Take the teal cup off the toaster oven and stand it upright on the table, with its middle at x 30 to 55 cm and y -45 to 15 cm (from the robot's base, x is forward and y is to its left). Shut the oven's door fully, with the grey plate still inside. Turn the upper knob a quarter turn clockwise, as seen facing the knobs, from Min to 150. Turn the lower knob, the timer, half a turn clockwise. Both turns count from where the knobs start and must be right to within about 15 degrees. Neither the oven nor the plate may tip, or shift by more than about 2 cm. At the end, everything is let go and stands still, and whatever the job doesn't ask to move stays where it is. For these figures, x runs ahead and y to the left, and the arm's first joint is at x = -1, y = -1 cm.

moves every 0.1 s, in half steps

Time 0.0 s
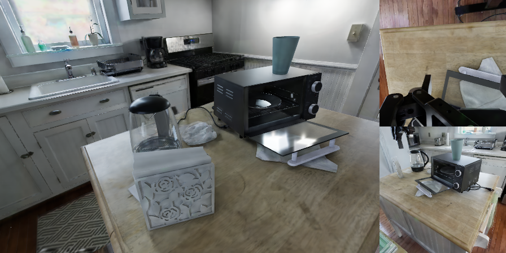C529 R617518352524597504418523448088e645443240

R494494519502510503500
R488488535502520506500
R475476576505544514493
R465468610505562521493
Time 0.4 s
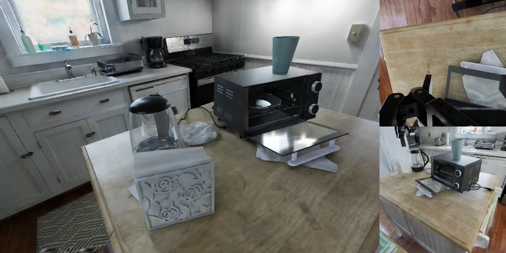C529 R615515357521598504412521458083e644442244

R456460643506578525488
R451456667505588528494
R447458679505592528488
R444458684505594528493
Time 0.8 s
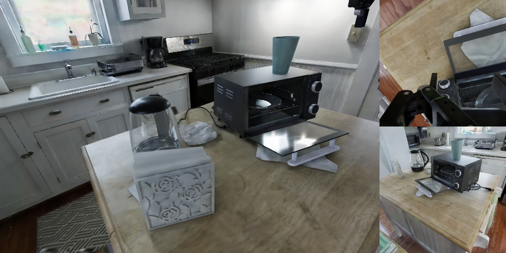C529 R608508377508600503400508499070e636440261

R442468685504590527490
R442478685503586525495
R442494682502576523493
R446506680502570520500
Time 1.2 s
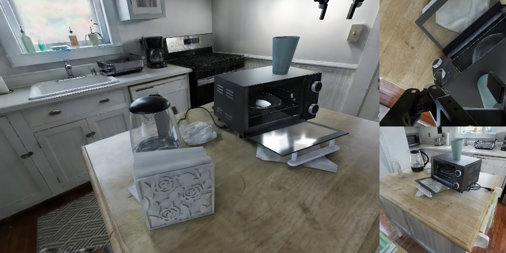C529 R600504402497600506408495539060e629442281

R452514661501558519495
R458516642500548514500
R470512607501536512500
R478508579500526507500
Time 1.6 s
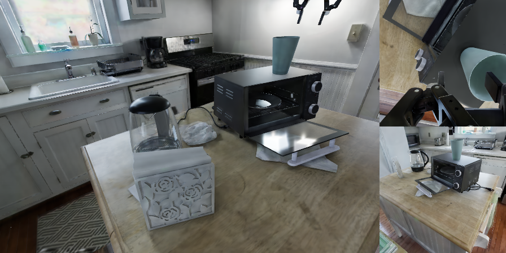C529 R595507421492599509420488558056e624449297

R486504546499516506500
R493500525498510504500
R497500510498508504500
R500500503495506503500
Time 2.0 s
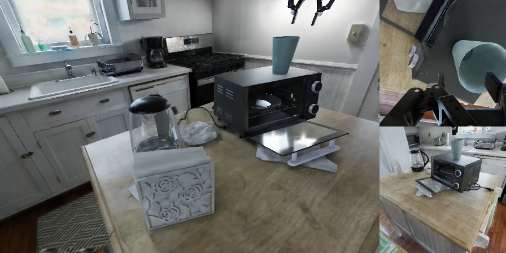C529 R593506426491599510422487561056e623451302

R500502500495504503500
R500506497495504503500
R500506497494504502500
R500506497
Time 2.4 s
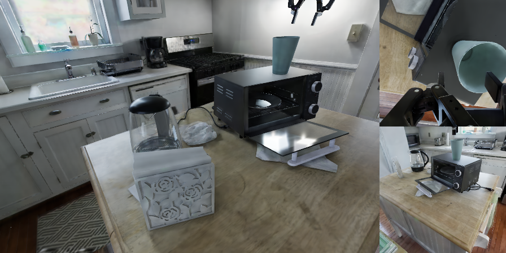C529 R593507426490599509423487563056e623451302

hold
hold
hold
hold
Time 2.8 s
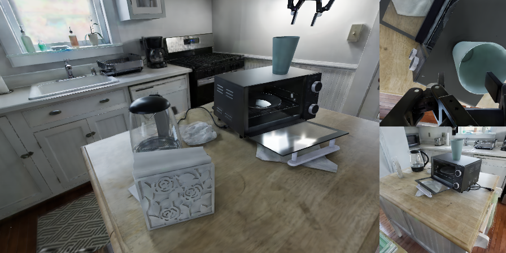C529 R593507426490599508424487563056e622452303

hold
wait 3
R500516500500500500492
R501532502500500500492
R501550504501500502486
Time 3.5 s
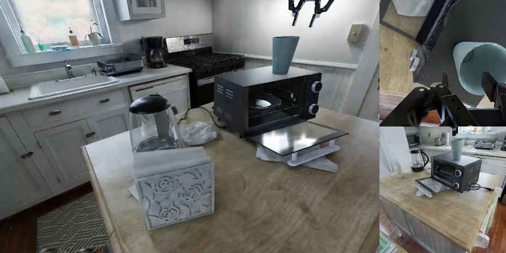C529 R593508426490599507424488563047e622452304

R500566507503500500492
R498570511503498500486
R497570510506498501492
R496554508506498501491
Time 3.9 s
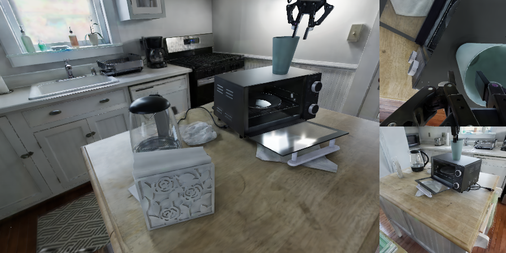C529 R593518427491599506424489564032e622453305

R496542505506496501500
R496524501506496501478
R496512501506496501480
R493506500506496501474
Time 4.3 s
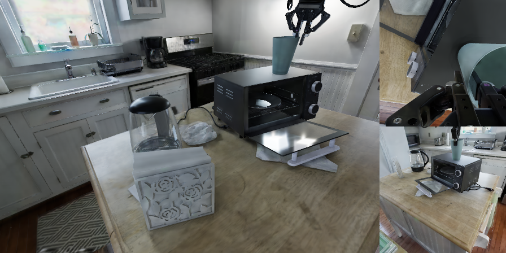C529 R594521427491599506425489565011e622453305

R493506500506496501484
R493506500506496501493
R496508498504496499500
R498508497503496500500
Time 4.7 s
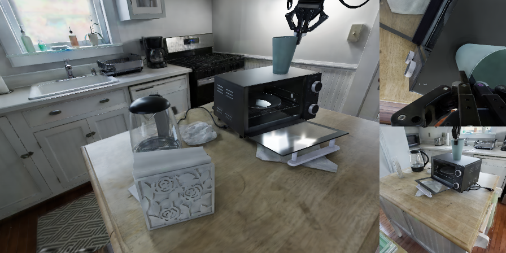C529 R593521428490599508425487565004e622453305

R498508494
R500492493
R498476494
R497456482
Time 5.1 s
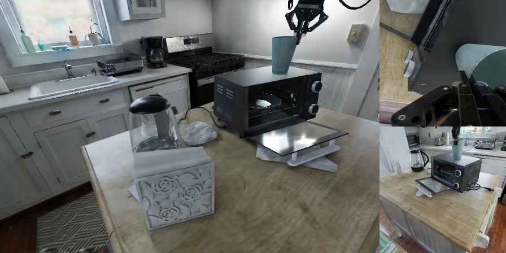C529 R593521428490599509424487563004e622452304

R498436472
R499440457
R500450444
R502466444
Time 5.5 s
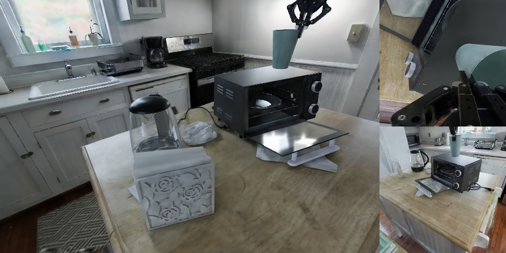C529 R591515424488599509423485562004e623450300

R504480451
R507486465
R509488479
R510486490
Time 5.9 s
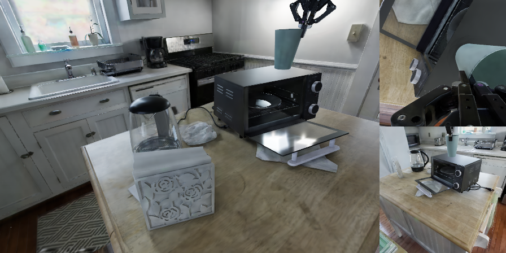C529 R591515419488599508423486562003e624448297

R509486496
R509484499
R509482499
R506484498
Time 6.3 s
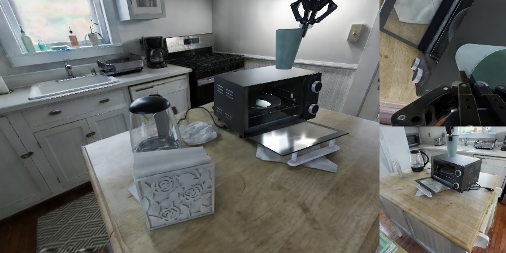C529 R592514419489599508423486562003e624448296

R503486498
R502492499
hold
hold
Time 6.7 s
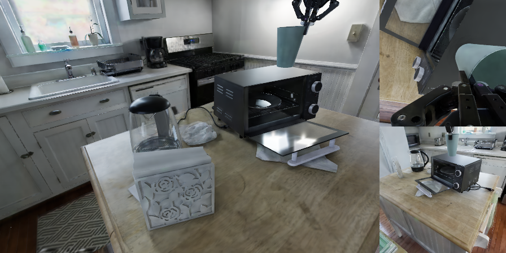C529 R592513418490599509424487563003e624447295

hold
hold
R499500506
R499500506
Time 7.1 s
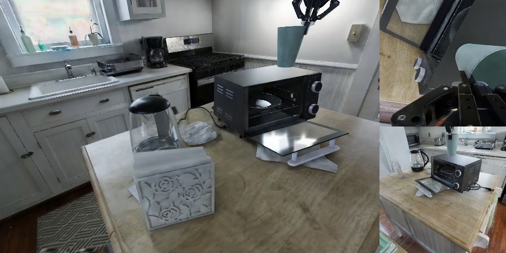C529 R592513418490599508424487563003e624448295

R499502506
R499504506
R499504506
R500504503
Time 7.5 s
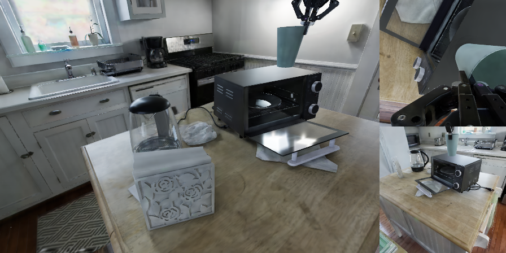C529 R592513419490599508424487563003e624448296

hold
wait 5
R502500479500490500496
R504500458500482500496
R508500411500462500496
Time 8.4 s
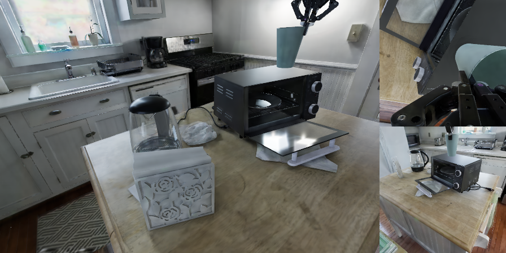C529 R592513418490599507421488561003e624447294

R512498367501446502496
R514504326501432502496
R515512299502424503496
R515536289502422503496
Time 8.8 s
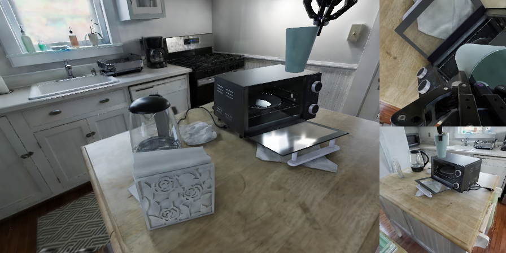C529 R593513399488599502407488535003e629442281

R512558288502422503496
R510584299505424504496
R508600313508426504496
R505610323509428506496
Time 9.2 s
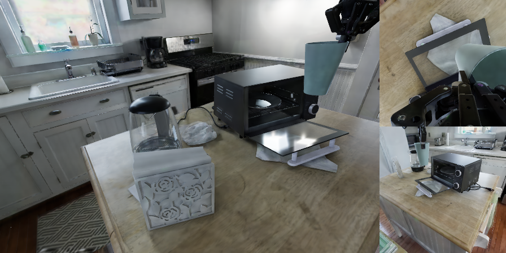C529 R593524372488599494401488500003e635439262

R503612327509428506496
R503616337510432508496
R504620346510434508496
R504630380510450508496
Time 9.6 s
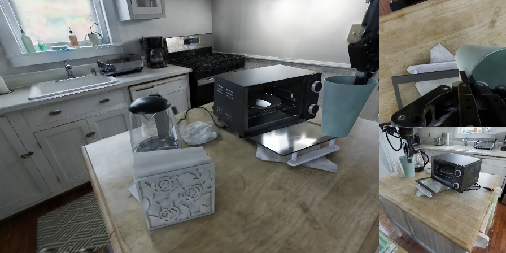C529 R593541349489599490406487469003e641440250

R504638412510462508496
R504632451512476506496
R504622475509484506496
R500598490509490506496
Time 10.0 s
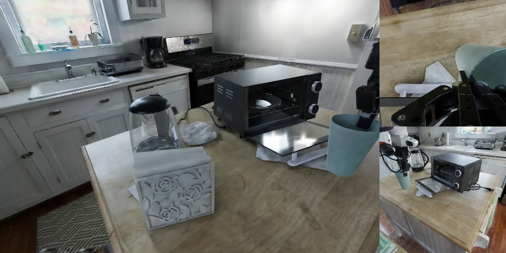C529 R594560340490599490410487458003e642441249

R499580498506494505496
R497560502505496507496
R495548503505496507496
R493536505505496507496
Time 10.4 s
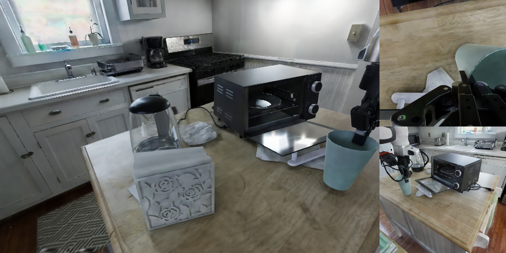C529 R595569340491599491410488457003e640440254

R492530503506498508496
R492520503504498509496
R493512500504498509496
R494506502504498509496
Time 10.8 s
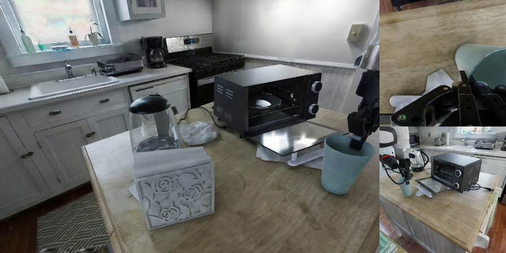C529 R595572340491599490410488457003e638439257

R493502500506498508496
R493502500506498508534
R493502500506498508534
R496502498505498507533
